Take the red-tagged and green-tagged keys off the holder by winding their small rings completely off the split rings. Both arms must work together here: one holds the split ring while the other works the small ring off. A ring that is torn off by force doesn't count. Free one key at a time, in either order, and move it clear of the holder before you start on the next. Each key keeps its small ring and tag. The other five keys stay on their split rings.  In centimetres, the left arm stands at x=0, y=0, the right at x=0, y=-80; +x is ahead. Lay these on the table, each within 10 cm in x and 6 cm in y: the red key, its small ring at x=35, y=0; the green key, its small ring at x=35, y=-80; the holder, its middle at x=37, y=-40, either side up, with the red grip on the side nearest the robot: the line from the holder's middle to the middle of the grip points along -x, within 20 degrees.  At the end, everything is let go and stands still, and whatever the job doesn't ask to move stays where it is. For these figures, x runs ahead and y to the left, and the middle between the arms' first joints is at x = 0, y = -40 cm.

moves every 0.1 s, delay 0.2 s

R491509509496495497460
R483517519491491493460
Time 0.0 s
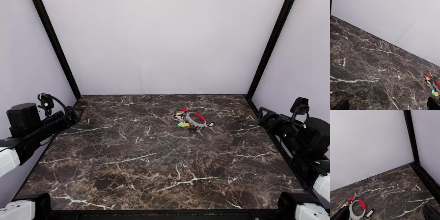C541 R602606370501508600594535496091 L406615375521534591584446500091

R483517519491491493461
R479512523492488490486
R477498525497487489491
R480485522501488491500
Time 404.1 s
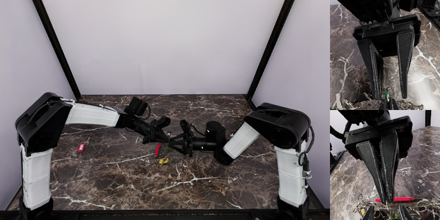C541 R504645361402516512517531593031 L503643364585551486484499401002

R503502505471502504500
R503500505479502503500
R502500505487502502500
R502501505493502501500
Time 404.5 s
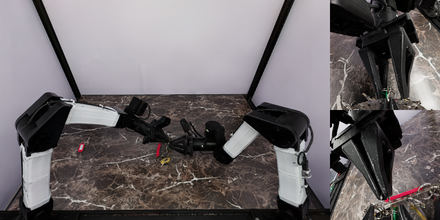C541 R505646361402517509517554583031 L503642364585550486484499401002

R502500506497502501500
R502500506
R502499506
R502499506
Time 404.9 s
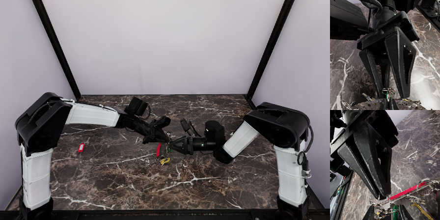C541 R505646361402517507517561577031 L503642364585550486484499401002

R502499505
R501498503
R500498502
R499497501
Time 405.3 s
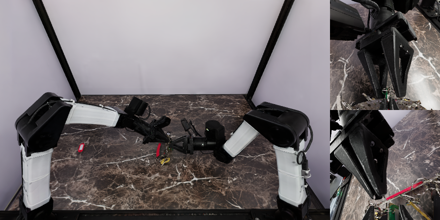C541 R505646362402517509518562576031 L503642364585550486484499401002

R499497501
R499498501
R500498501
R500499500
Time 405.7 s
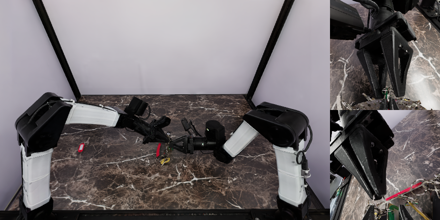C541 R505646362402517509517562577031 L503642364585550486484499401002

hold
hold
R500501499498501500495
R500501499496501500495
R500502498494501501495
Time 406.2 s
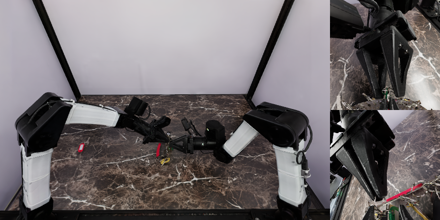C541 R505646362402516509517561577030 L503642364585550486484499401002

R500502498493501501495
R499503497492501501495
R500504497492501500495
R500504497494501500495
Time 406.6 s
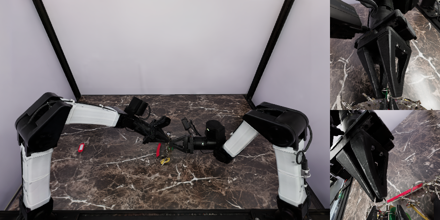C541 R505645362402515509517564575023 L503643364585550486484499401002

R500504497495501499495
R500504497497501499495
R500504497497500499495
R500504497498500499495
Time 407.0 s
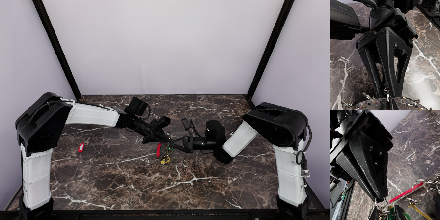C541 R505645362402515509517567572019 L503643364585551486484499401002

R500504498498500499509
R500504498
R501504499
R501504499
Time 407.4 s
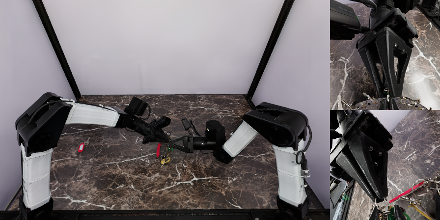C541 R505645362402515509517568571019 L503643364585551486484499401002

R501504499
R501503499
R501503499
R501503499
R501503499
R501503499
R501503499
R501503498
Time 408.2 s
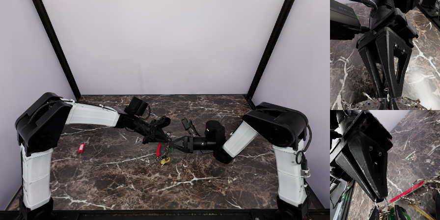C541 R505645362402515509517568571019 L503643364585551486484499401002

R501502498
R501502498
R501502498
R501502498
R501502499
R501502499
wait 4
R500501499506500496500
R500501499513500492500
R501501499520500488500
R501500498524499486500 L500498501
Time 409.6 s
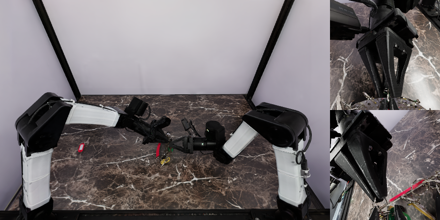C541 R505646362402516509518567572019 L503643363585551485484498401002

R501500499526498485500 L500498502
R500500498528498485500 L500498502
R500499498529497486500 L500499502
R500499498529496486500 L499499503
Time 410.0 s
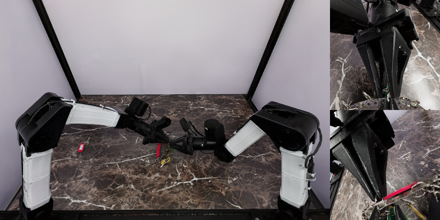C541 R505646362404526514525547585019 L503643363585551485483498401002

R501499499529496486500 L499499503
R500498498529495486500 L499499504
R500498498530495486500 L499499504
R500498499530495486500 L499499504
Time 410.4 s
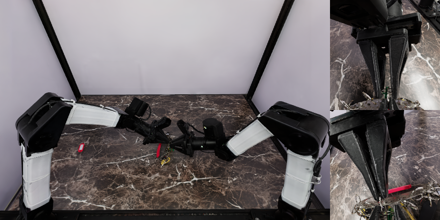C541 R506646361407532518526525593019 L503643363585551484483498401002

R501498499530494487500 L499499503
R501498499530494487500 L499499503
R501498498530493488500 L499499503
R501498498530493490500 L499499503
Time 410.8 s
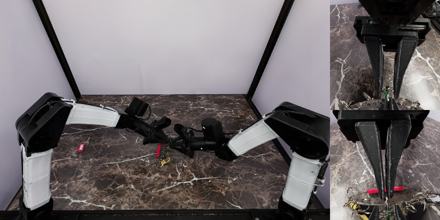C541 R506646361410537522523497597019 L503643363585551484483498401002

R501498498530493492500 L499499503
R501498497531492493500 L499500503
R500498497531492494500 L499500503
R500499497531492495500 L499500503
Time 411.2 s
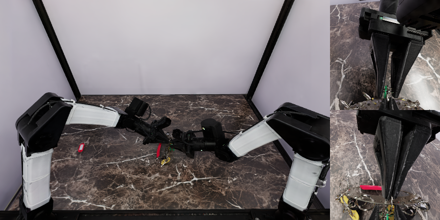C541 R506646361411537527515467593019 L503643363585550484483498401002

R499499497532492496500 L499500502
R498499498532492497500 L499501502
R498499497524494498500 L499501502
R498499497516495498500 L499501502
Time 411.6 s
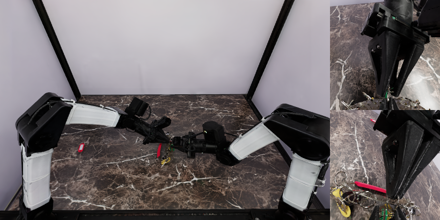C541 R506646362411532531508443582019 L504642363585550484483499402002

R498499496509496499500 L499501502
R498500496506497499500 L499501502
R498500495504497499500 L499501502
R498500495503497500500 L499501502
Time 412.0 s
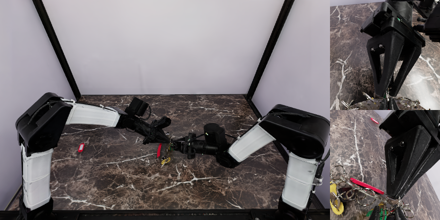C541 R507646362410530533506434575019 L504642363585550484483499402002

R498500495502498500500 L499501502
R498500496 L499501502
R498500496 L499501502
R498500496
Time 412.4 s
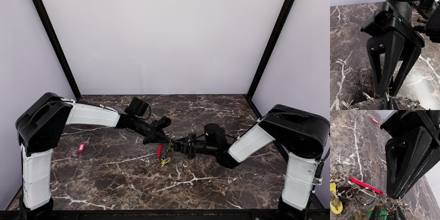C541 R507646362410529533505432573019 L504642363585550484483499402002

R498500496
R498500496
R498500496
R498500497
R499500497
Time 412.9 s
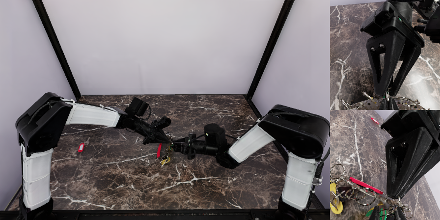C541 R507646362410529533505432573019 L503643363585550484483498402002

R499500498 L500500502
R499500498 L500500502
R499499498 L500500502
R499499498 L500500502
R499500498 L500500502
R499500498 L500500502
R499499498 L500500502
R499499498 L500500502
R499500498 L500500502
R499500498
R499500498500499500514 L500500502
R499500498500499500511 L500500502
R499498499500499500507
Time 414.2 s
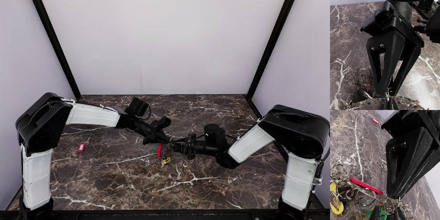C541 R507646362410529533505432573021 L503643363585550484483498402002

R497495501 L503498497
R497495502 L505496495
R501493511503504501500 L509495484498506497499
R505492519504507501500 L510494479496508497499
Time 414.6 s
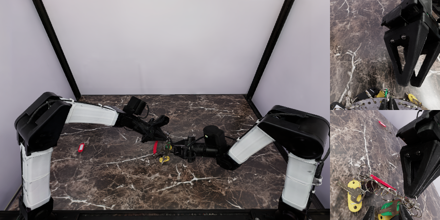C541 R505648357409531526499434575031 L500644368584554492490501401002

R506493520504508501500 L509495479496508497499
R505493519504507501500 L508495481496507497499
R503493515503506501500 L504497485495506498499
R500492509503503502500 L501498490496504498499
